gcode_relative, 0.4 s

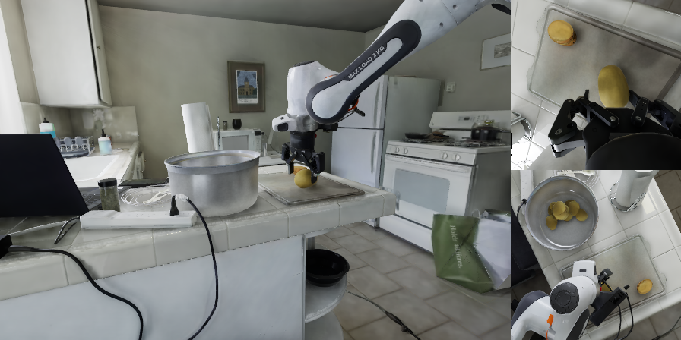R 672 -5 39, 15 -23 -96, -98 7 -17, 87. Camera 219 692 243, 67 -71 -21, -73 -68 -3

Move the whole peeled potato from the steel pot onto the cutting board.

G91 G1 X-4.0 Y4.1 Z19.0 A0.0 B0.0 C0.0 S87.5
